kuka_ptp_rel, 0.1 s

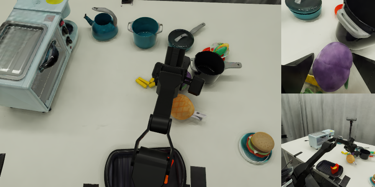R joints 3 156 129 -24 14 9, 658 -3 32, 63 -20 -75, -22 -97 8, 81. Camera 149 2 769, 47 15 -87, 30 -95 0

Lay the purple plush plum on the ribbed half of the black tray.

PTP_REL {A1 0.01, A2 0.21, A3 0.64, A4 -0.68, A5 0.06, A6 0.00}
GRIP(72.8)
